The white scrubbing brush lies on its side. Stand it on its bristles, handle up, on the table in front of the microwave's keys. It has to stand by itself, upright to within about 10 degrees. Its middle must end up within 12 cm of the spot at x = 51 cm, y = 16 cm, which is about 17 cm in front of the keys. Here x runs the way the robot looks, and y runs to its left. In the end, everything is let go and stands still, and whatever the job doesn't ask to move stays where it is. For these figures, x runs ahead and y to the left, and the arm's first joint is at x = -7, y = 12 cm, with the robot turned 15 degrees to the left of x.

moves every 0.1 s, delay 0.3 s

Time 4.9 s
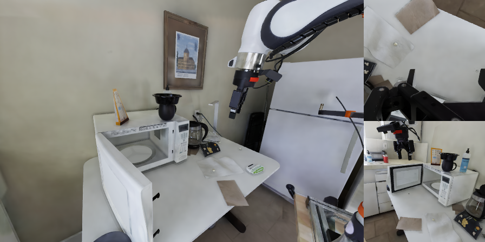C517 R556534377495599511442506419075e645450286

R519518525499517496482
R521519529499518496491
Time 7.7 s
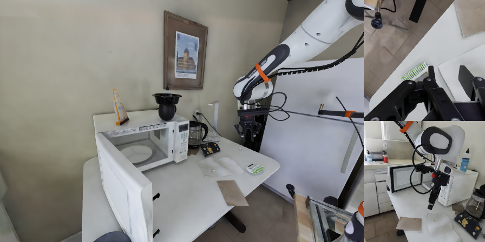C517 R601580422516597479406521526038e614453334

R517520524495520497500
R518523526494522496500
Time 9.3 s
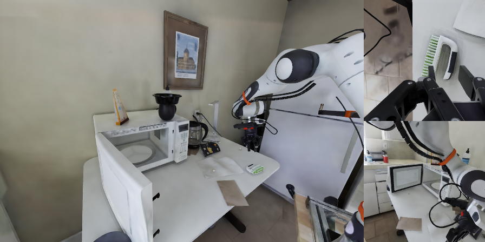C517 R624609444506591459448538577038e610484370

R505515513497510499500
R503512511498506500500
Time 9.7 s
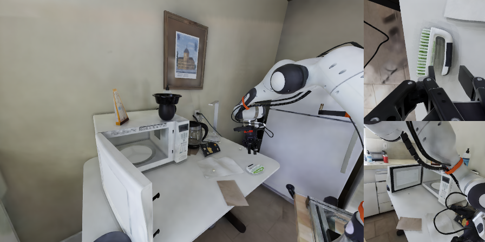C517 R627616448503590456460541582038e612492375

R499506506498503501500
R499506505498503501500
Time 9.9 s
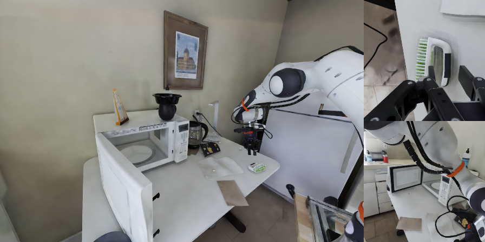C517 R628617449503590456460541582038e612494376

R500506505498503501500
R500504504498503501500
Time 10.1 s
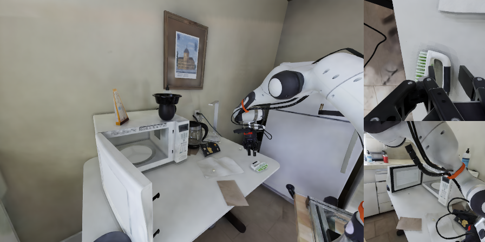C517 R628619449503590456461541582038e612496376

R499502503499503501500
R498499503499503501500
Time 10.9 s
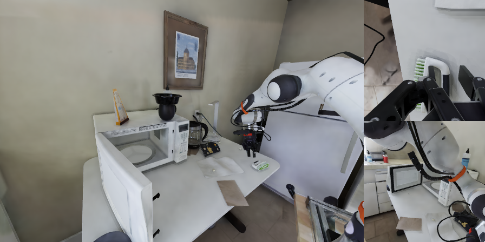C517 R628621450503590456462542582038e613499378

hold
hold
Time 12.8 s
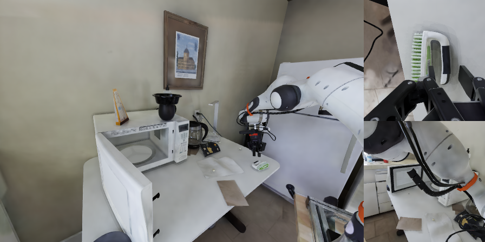C517 R642626455499589454466543584038e621508382

R503515501502496500500
R504515501503497500500
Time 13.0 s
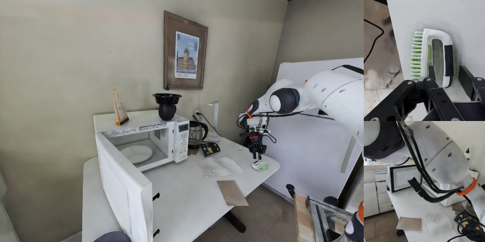C517 R642628454499588453466544583038e621510382

R504515500503497500500
R504513500503497500500
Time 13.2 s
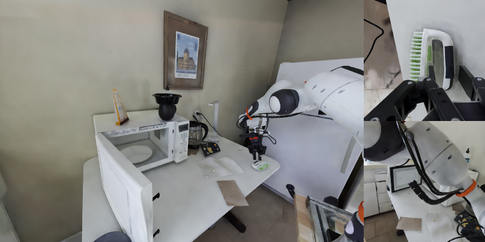C517 R642630453500588453465544583038e621511382

R503512499502497500500
R502512498502497500500
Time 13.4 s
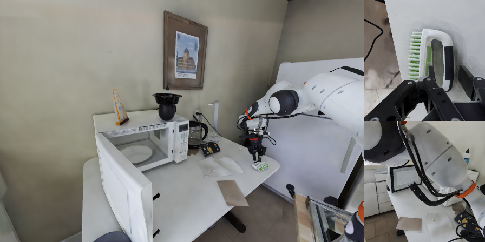C517 R642631453500588453465544583038e621512382

R502512498503497501500
R502510499503497501500
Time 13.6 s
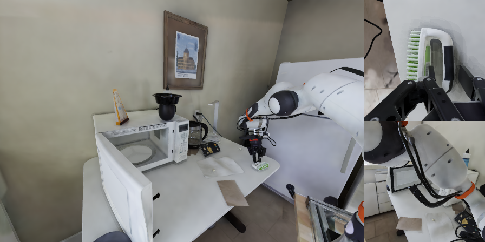C517 R642633453500588453466544583038e621512382

R502508500503497501500
R502505500502497501500
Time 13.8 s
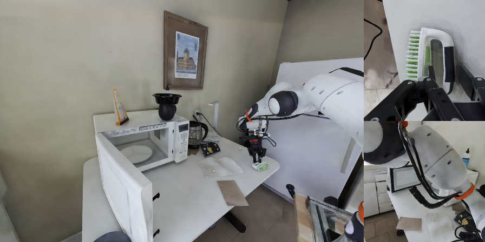C517 R642634452500588453465545583038e621513383

R502504501502497500500
R502504501502497500500
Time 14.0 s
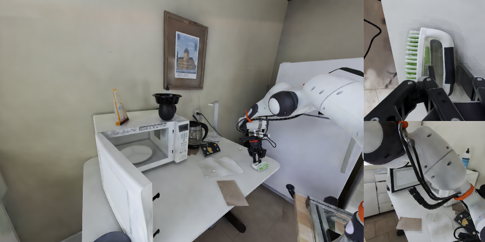C517 R642635452500588453465544583038e621513383

R502504501502497500500
R502504500502498500500
R501503499
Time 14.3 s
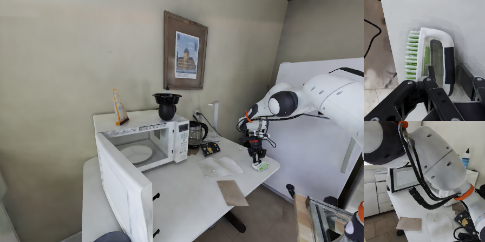C517 R642635452500588453465544583038e621513383

hold
hold
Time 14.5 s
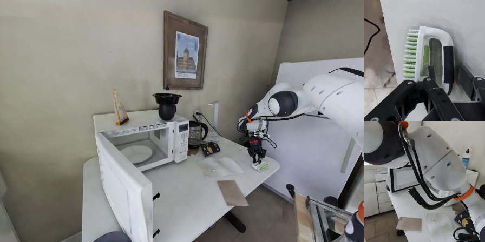C517 R642635452501589454464543583038e621513383

hold
hold
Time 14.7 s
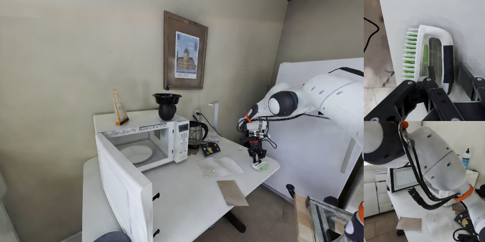C517 R643636452501589454463543583038e621513383

hold
hold
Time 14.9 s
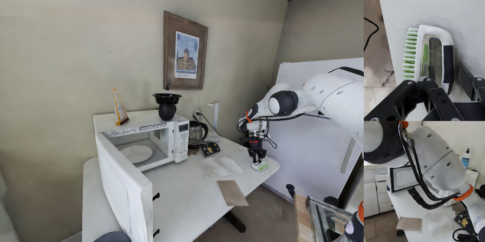C517 R643636452501589454463543583038e621512382

hold
hold
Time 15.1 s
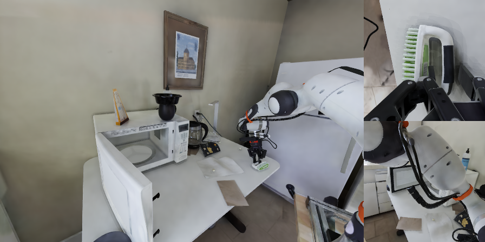C517 R643636452501589455463542583038e620512382

hold
R500502498500500501462
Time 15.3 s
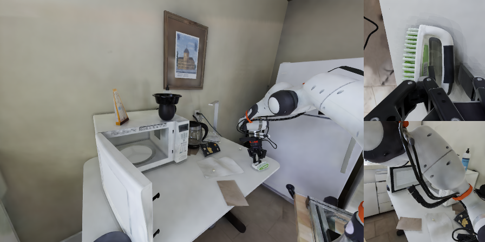C517 R643636452501589455463542583038e620512382

R499503497500500500462
R500503497499500500465
R500501497499500500474
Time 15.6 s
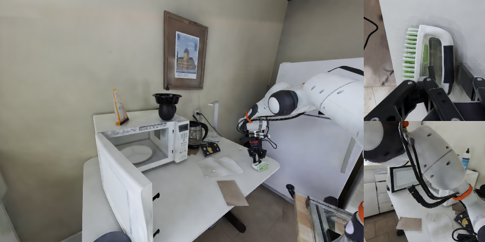C517 R643636452501589455463542583035e620512382

R498478499502496505482
R496456500504493510482
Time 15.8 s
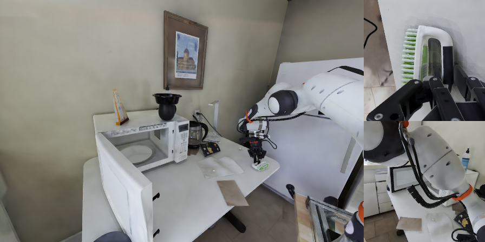C517 R642636452501589455463542583018e620512382

R489438498506491515482
R483423496507490517490
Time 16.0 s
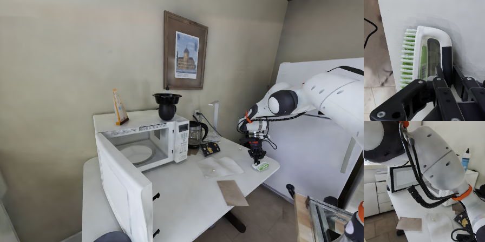C517 R642636452501589455462542583018e620511382

R485436495506493514490
R488455494504496509490
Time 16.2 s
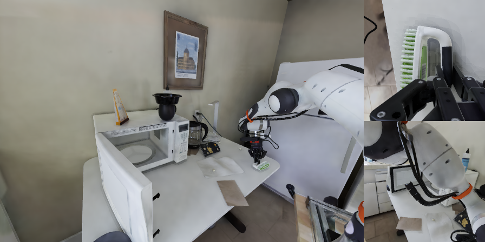C517 R642634452499590456458539582018e620508381

R492476495502499506490
R495489497501499503490
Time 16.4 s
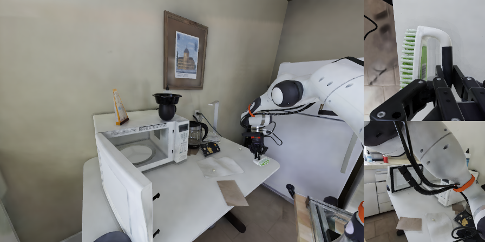C517 R640622452494591460450532580018e620499379

R498494500
R499493503
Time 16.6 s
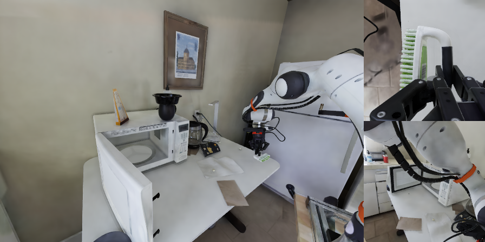C517 R638617451491592461448529580018e621494377

R500491504
R501490504
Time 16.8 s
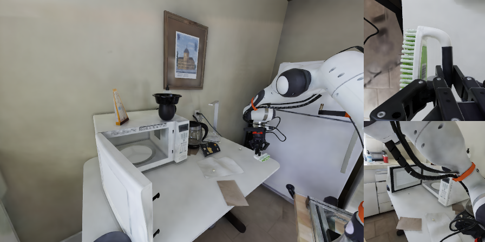C517 R638618450491591461448529580018e621493376

R502492502
R502496500
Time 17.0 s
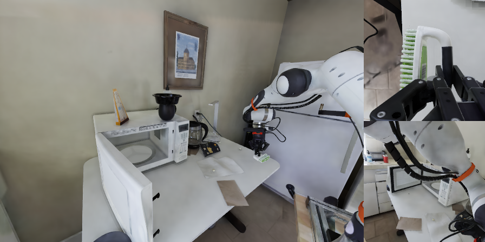C517 R637618450490591461447529580018e621493376

R502499498
R501501497
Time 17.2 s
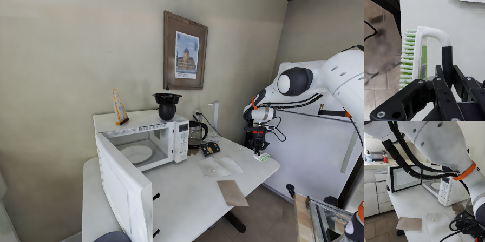C517 R637616451489592462447527581018e622492376

R501502497
R501501498
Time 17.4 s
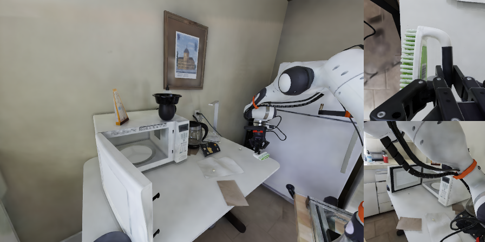C517 R638616451489592463447526581018e622492376

hold
hold
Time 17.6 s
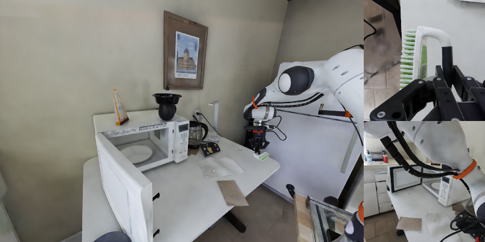C517 R638616451489592462447527580018e622492376

hold
hold
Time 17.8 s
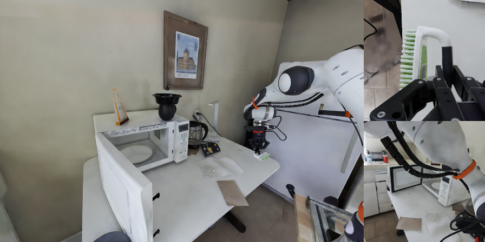C517 R638616451490592462447527580018e622492376

hold
hold
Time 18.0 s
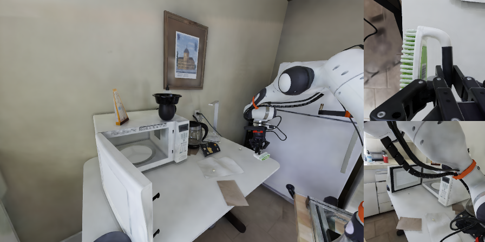C517 R638616451490592462447527580018e622492376

hold
R487496497501499503490
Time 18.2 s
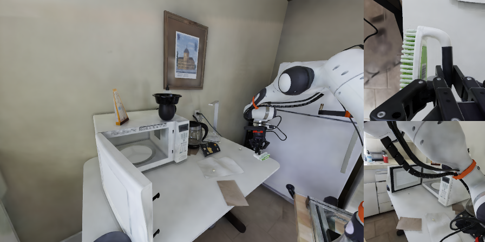C517 R638616451490592461447528580018e622492376

R474490492503497506490
R461485487504495509490
R464485487504495509490
R460485486506495510490
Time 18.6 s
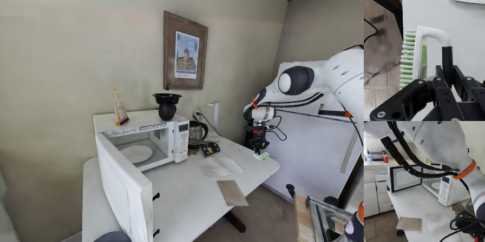C517 R637616450489592461446528580018e622491375

R457487485508495512490
R455489483508495513490
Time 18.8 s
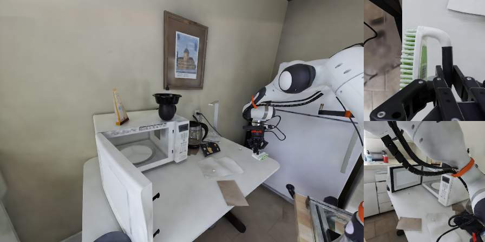C517 R631614448487591461442526578018e621489374

R452491481509494513490
R451491480509494513490
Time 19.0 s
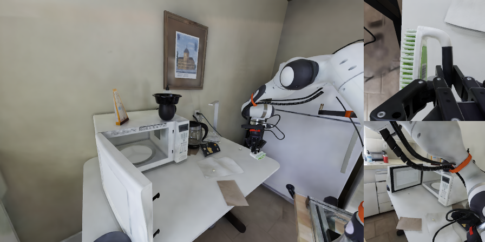C517 R626612447484591462439522576018e620486372

R453492481509494512490
R453493480509494513490
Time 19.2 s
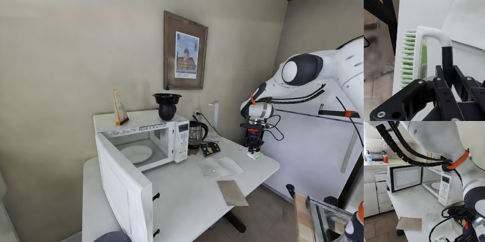C517 R621611445481591463437518575018e620483371

R453493481509494513490
R457494482509494512490
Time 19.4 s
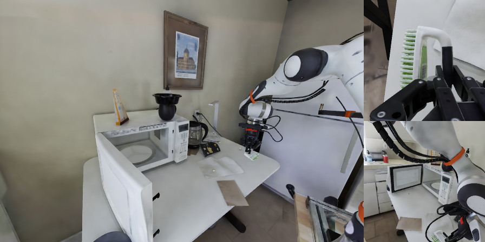C517 R612610442476590464432511573018e619480368

R457495482509494513490
R456496482509494513490
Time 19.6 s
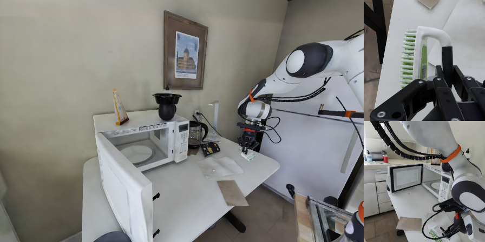C517 R605609440472590466429505570018e618477366

R461497484509495512490
R460497484509495512490
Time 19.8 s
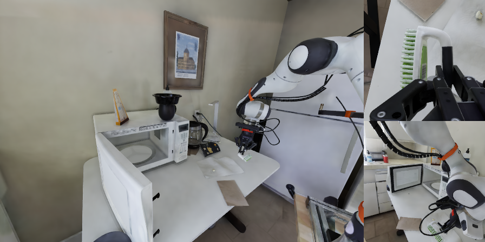C517 R600609438469589466427500568018e618476365

R459497484509495513490
R465497486509496511490
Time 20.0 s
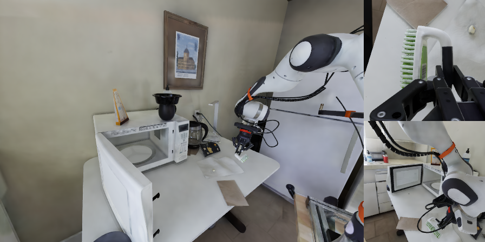C517 R594609435464587467425494565018e617474364

R464497486509495512490
R462496485509495513490
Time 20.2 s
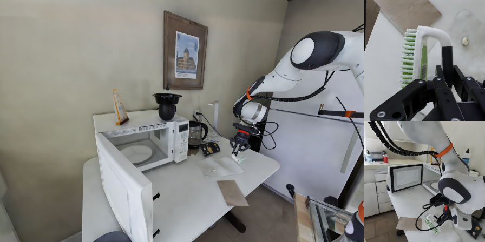C517 R586609432459586468422486561018e617473363

R468496488508496511490
R467497487509496512490
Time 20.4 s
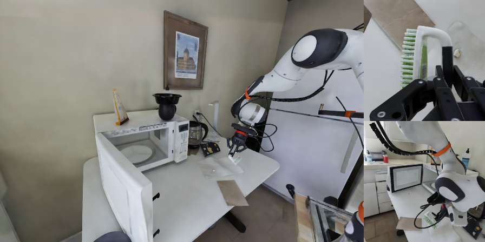C517 R581609430456584469421481559018e616473362

R465497487509495513490
R472498489508497511490
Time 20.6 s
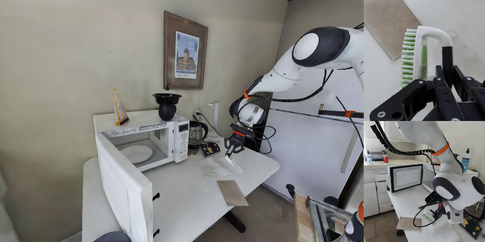C517 R575608428452582469421475555018e616472362

R470498488509496511490
R467498488510496512490
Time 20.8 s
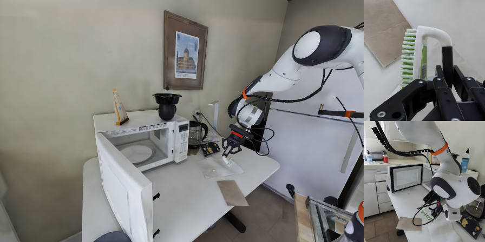C517 R568608425447579469420467551018e615472361

R474499491508497510490
R472500490508496511490
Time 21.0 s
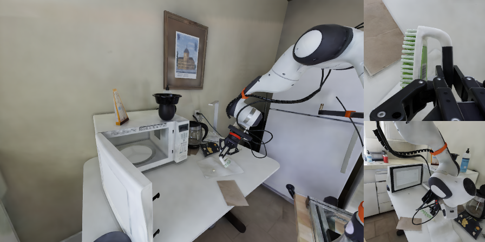C517 R563608423444577469421461547018e615472361

R469500489509495512490
R464501488510494515490
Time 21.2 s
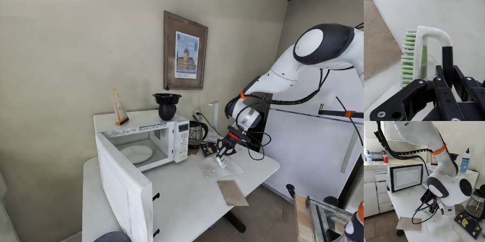C517 R557607421440574469422455543018e615472361

R461504487510494516490
R461506488509494516490
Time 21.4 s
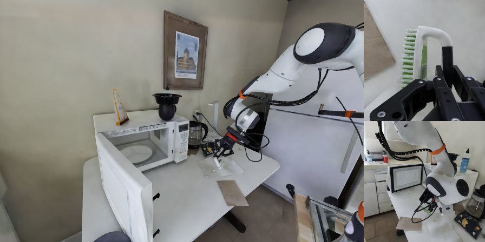C517 R553606419437571469423449539018e615472361

R463507489509494516490
R465507491509493516490
